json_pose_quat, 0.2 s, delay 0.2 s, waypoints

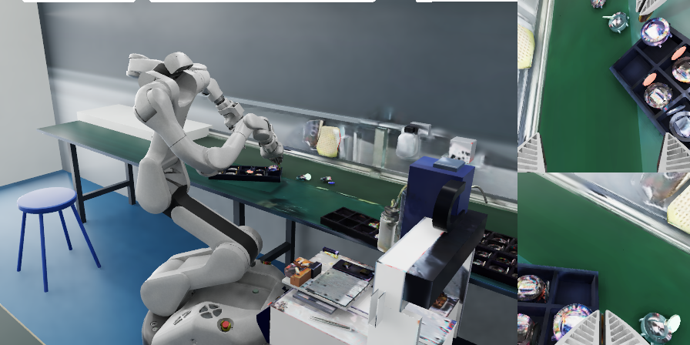R 297 389 98, 0 74 -67, 96 19 21, 2. L 115 504 163, 54 28 -79, -31 -81 -50, 119. Camera 921 -1608 806, -32 88 -34, 94 34 0
{"right": {"position": [0.297, 0.389, 0.098], "rotation": [0.243, -0.546, -0.732, -0.326], "gripper": 0.002}, "left": {"position": [0.115, 0.504, 0.163], "rotation": [0.212, -0.919, 0.226, -0.244], "gripper": 0.119}}

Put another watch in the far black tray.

{"right": {"position": [0.294, 0.392, 0.088], "rotation": [0.246, -0.546, -0.731, -0.326], "gripper": 0.000}, "left": {"rotation": [0.213, -0.919, 0.226, -0.243]}}
